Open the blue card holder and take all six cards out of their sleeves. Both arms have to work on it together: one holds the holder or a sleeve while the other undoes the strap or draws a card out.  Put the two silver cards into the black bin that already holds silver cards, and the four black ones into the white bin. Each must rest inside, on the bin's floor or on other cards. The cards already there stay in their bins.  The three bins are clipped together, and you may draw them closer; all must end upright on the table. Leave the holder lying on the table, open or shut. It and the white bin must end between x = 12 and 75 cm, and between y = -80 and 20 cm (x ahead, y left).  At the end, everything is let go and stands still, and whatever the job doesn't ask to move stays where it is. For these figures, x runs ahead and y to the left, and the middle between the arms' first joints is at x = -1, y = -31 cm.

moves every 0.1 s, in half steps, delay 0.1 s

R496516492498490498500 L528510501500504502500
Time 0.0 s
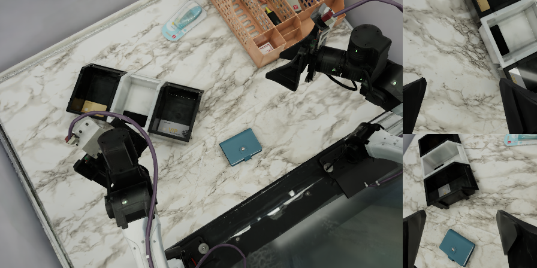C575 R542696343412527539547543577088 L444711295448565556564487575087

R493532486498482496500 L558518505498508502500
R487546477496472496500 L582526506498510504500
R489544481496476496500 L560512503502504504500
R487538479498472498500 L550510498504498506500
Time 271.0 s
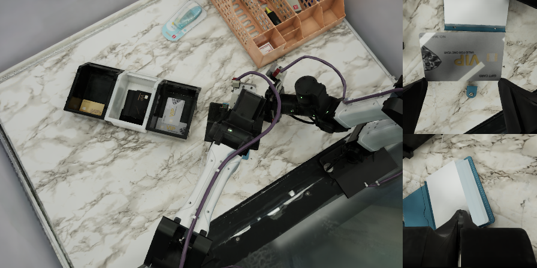C575 R535757332412542523544550574000 L518736312506590544599500486084

R488426497502500510500 L450490538496438494500
R500414506514488507540 L446492544498434496500
R511400515524476505540 L444488549502434496500
R517382525536466506540 L444486551504432496500
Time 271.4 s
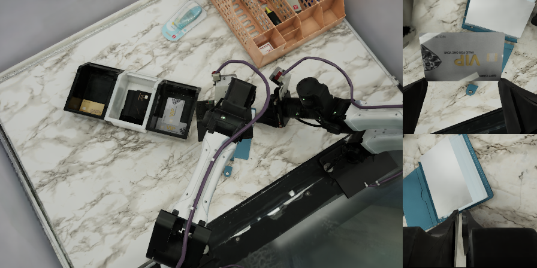C575 R541757328417552521549548573022 L512735314497592538599499511084

R525380525540460504540 L444486549504432496500
R531392513540452498540 L444486549504432498500
R536400506540448496532 L442486547504432498500
R538400506542446494510 L440488547504432498500
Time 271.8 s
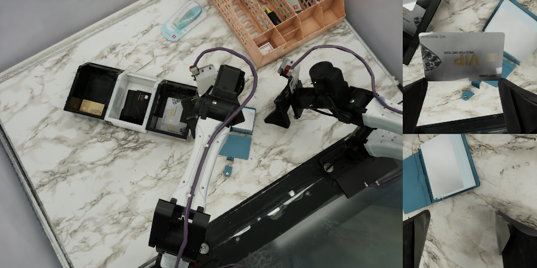C575 R550748331420558517543535583080 L505734319488593534593498537084

R538398508544446496505 L438488545502432498500
R516410507538456506500 L438490543502432500500
R494424508529468515500 L438490543502432500500
R478436509525478521500 L438492539502434500500
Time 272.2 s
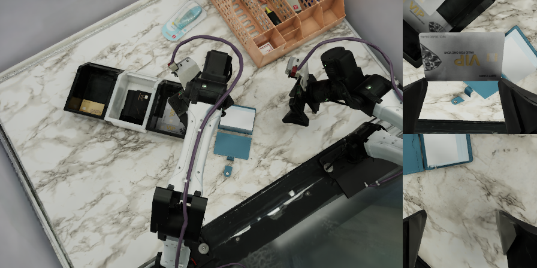C575 R560743331426567508531523592086 L498733325481594527579498561084

R467432518523484525500 L436492537500434500500
R459426526525488529500 L436494537500432502500
R457422530525492531500 L436496535500432502500
R456426532523494531500 L441502529498432502500
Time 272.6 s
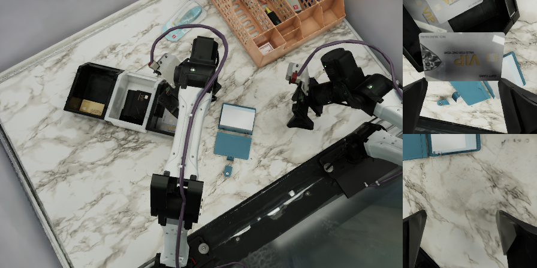C575 R562743329427569504525522594086 L492731330477595519560499580084

R465442528521496527500 L443506523498434502500
R473464525515498519500 L443526523498440504500
R481480521512500511500 L443546523498448504500
R487488515508500506500 L451570518500462506500
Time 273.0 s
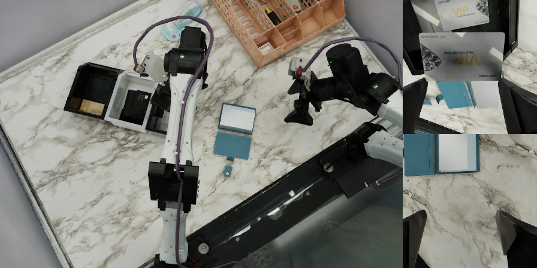C575 R558736331421561506521518596086 L486733333474596509537502593084

R491492512506502504500 L461582518504474506500
R496498508 L471582519508484506500
L477570527514488507500
R502504500 L478550537520488507500
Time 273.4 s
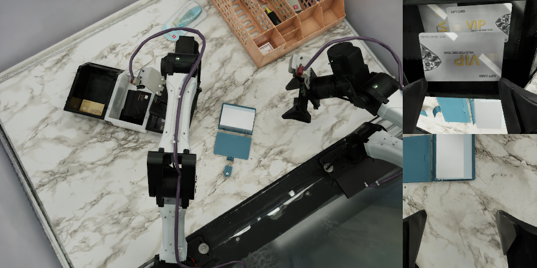C575 R556735333419558508520515597086 L483746330473596499529509595084

R504506498 L478540539522488507500
R504506498 L478532535520490507500
R504506498 L479522531518490507500
R504506498 L479518527516490505500
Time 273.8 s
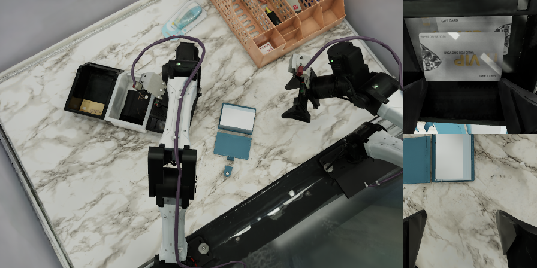C575 R556734333418557508520514597086 L483754332473596501528507596084

R504506498 L481516525514490505500
R504506498 L481518521512490505500
R504506498 L481518519512492505500
R504506498 L481522517510492504500
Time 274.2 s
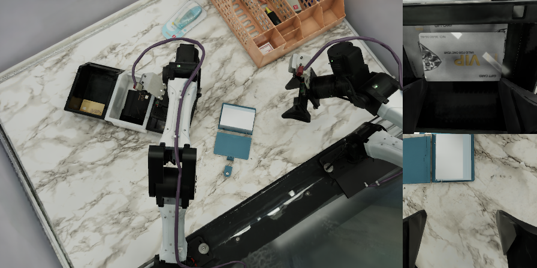C575 R556734333418557508520514597086 L483756333473596503528505596084

R504506498 L481522515510492504500
R502506498 L481514515510492504500
R502504498 L481510515510492504500
R502504498 L481506515508492504500
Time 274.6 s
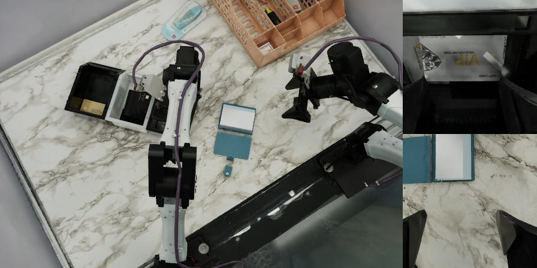C575 R556734333419558508520515597086 L483758333473596503528505596084

R502504498 L481504515508492504500
L481504515508492504500
L483504513508492504500
L484504509506492504500
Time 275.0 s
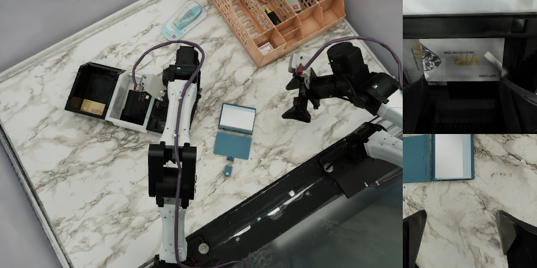C575 R556735333419558508521515597086 L482759334472596505527503596084

L488502505504494504500
L494498504
L498498502
hold
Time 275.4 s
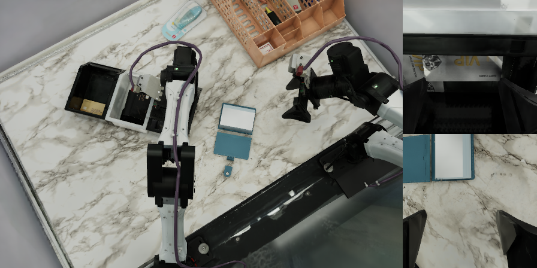C575 R556735333419558508521515597086 L480759335471595506524502597084

hold
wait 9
L502498498500502500514
hold
hold
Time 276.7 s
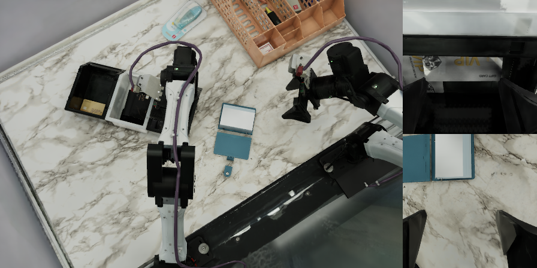C575 R557735333419558508521515597086 L480759335470595506524502597085

hold
L502496502
L500496502
L500496502
L500496502
L500456502
L500416502
L502378502
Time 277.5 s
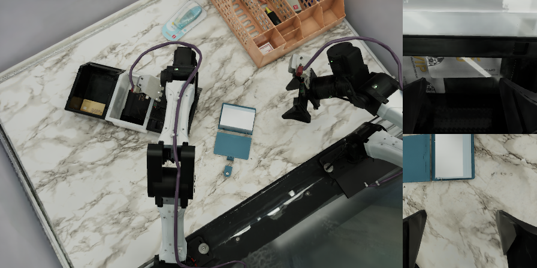C575 R557735333419558508521515597086 L480759335470595505524502597087

L502352502
L525368475496500496500
L548390450490500492500
L569430429485500487500
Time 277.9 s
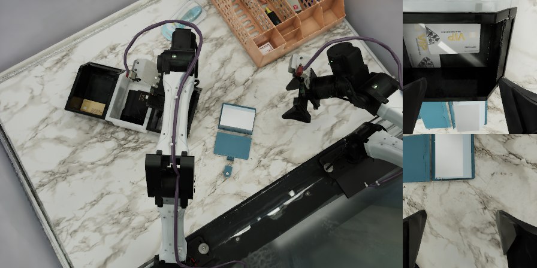C575 R557735333419558508521515597086 L481739338470595511524497597087

L585452428485500483500
L585460438491498482500
L560470457495494486500
L548480462495492488500
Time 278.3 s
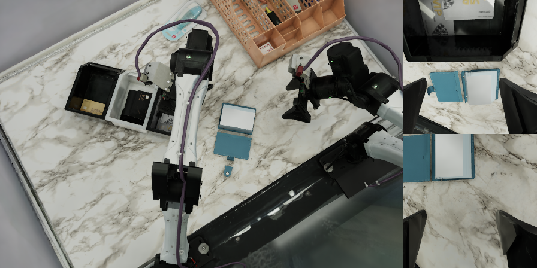C575 R557735333419558508521515597086 L491732330475597507527500596087

L542488468495492488500
L544490468495494488500
L543488470494496490500
L539484474496496490500
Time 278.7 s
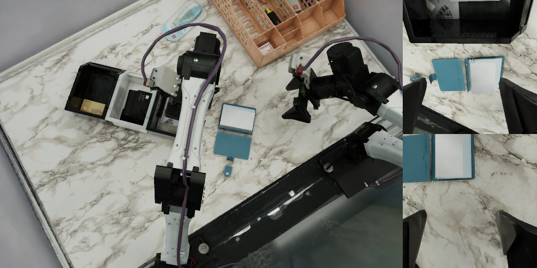C575 R557735333419558508521515597086 L496731327478597505525501597087

L533486478496496492500
L529486477496496492500
L527488477496496492500
L529486477496496492500
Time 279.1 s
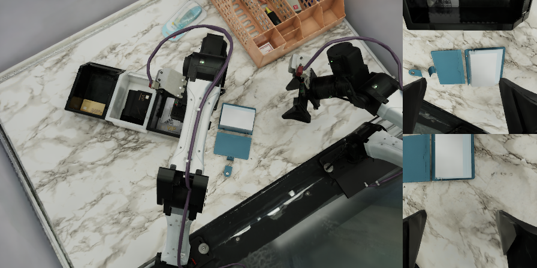C575 R557735333419558508521515597086 L500730326480598505526500597087

L525488479496496492500
L521490483496496492500
L517492485496496494500
L513492487496496494500
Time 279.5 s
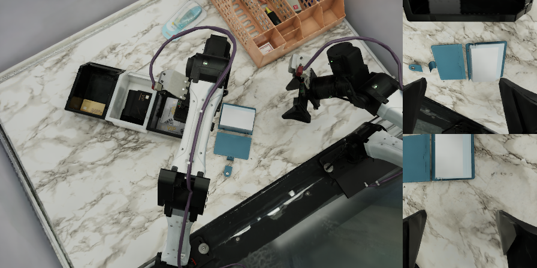C575 R557735333419558508521515597086 L502729325481598505525500597087

L513492487496496496500
L513492487496496494500
L511492488
L508492494
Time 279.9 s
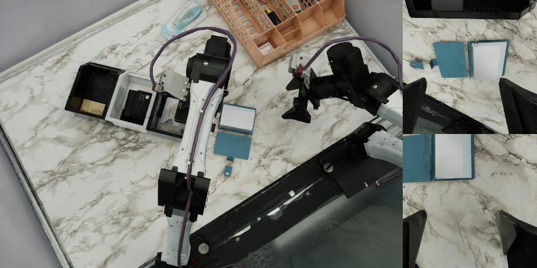C575 R557735333419558508521515597086 L502729323482598503524501597087

L504494496
L502496500
hold
hold
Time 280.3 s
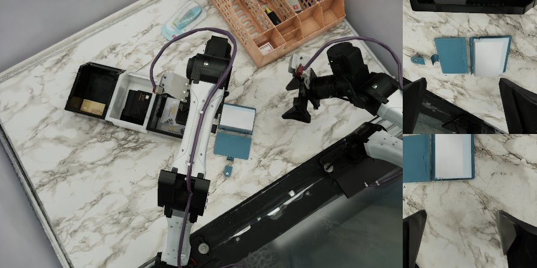C575 R557735333419558508521515597086 L503728322484599502523502597087

hold
hold
hold
hold
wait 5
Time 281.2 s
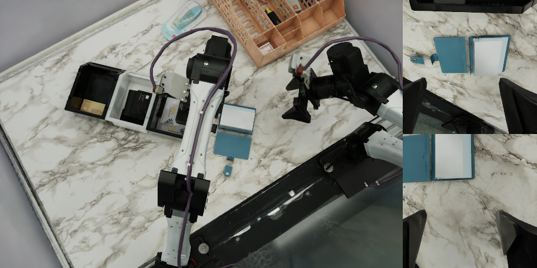C575 R557735333419558508521515597086 L503728323484599503523501597087

hold
hold
hold
hold
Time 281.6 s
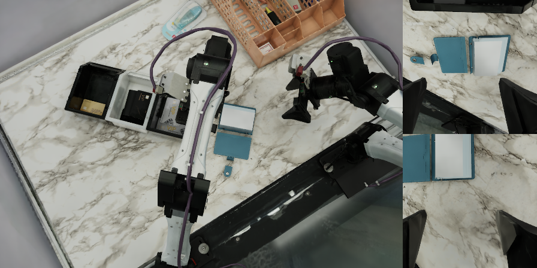C575 R557735333419558508521515597086 L503728323484599503523501597087

hold
hold
hold
hold
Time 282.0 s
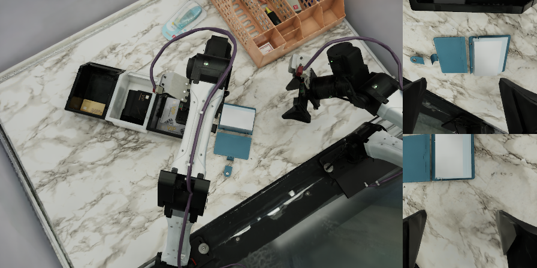C575 R557735333419558508521515597086 L503728323484599503523501597087

hold
hold
hold
hold
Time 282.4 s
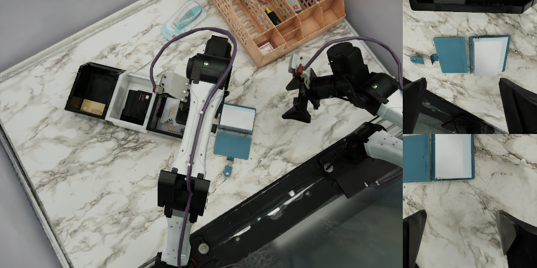C575 R557735333419558508521515597086 L503728323484599503523501597087

done
